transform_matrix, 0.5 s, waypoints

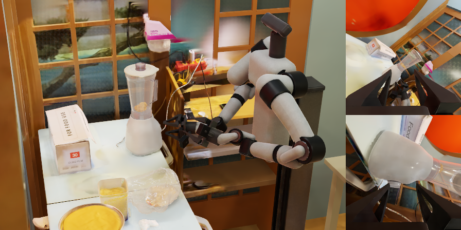R 309 -351 98, 89 -45 -10, 21 21 96, 62. L 314 -24 273, 67 -72 17, -52 -29 80, 54. Camera 890 1701 1203, -26 -86 -44, -96 28 0
right matrix: 0.414 0.209 0.886 0.309 0.866 0.208 -0.454 -0.351 -0.279 0.955 -0.095 0.098; gripper: 0.062
left matrix: 0.531 -0.518 0.671 0.314 0.625 -0.295 -0.723 -0.024 0.572 0.803 0.167 0.273; gripper: 0.054

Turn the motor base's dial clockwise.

right matrix: 0.415 0.176 0.892 0.296 0.890 0.126 -0.439 -0.381 -0.189 0.976 -0.105 0.088; gripper: 0.063
left matrix: 0.540 -0.504 0.674 0.313 0.624 -0.297 -0.723 -0.022 0.565 0.811 0.154 0.268; gripper: 0.055
